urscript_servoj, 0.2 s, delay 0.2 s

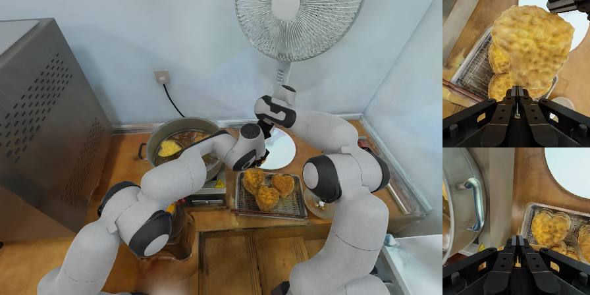R joints -13 31 19 -91 15 116 -49, 667 -252 344, -9 39 -92, 1 -92 -39, 2. L joints -49 42 -2 -74 4 134 -125, 528 -252 344, 22 -22 -95, 43 -85 30, 1. Camera -58 -64 1201, 63 -2 -77, -6 -100 -3
servoj([-0.2183, 0.5334, 0.3331, -1.5800, 0.2642, 2.0181, -0.8606]) # right
rq_move(250) # right
servoj([-0.8484, 0.7353, -0.0294, -1.2934, 0.0640, 2.3427, -2.1758]) # left
rq_move(251) # left

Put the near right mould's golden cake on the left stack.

servoj([-0.2177, 0.6867, 0.3251, -1.6121, 0.2432, 2.1550, -0.9515]) # right
rq_move(255) # right
servoj([-0.8796, 0.9800, 0.0174, -1.1376, 0.0809, 2.4343, -2.2508]) # left
rq_move(254) # left
